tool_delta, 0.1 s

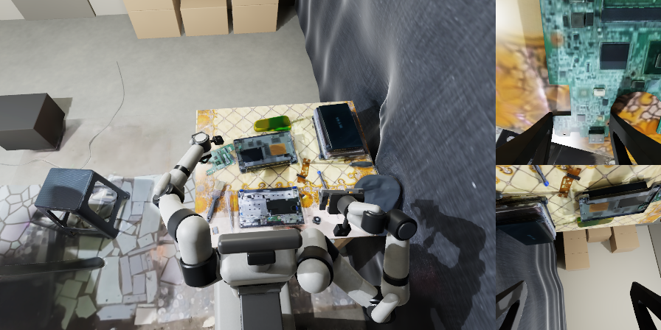R 273 824 377, -12 66 74, -99 -11 -6, 89. L -221 1133 698, 0 100 0, 44 0 -90, 48. Camera 1146, -1 86 50, 100 1 0

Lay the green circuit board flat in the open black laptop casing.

L494506496500500500457
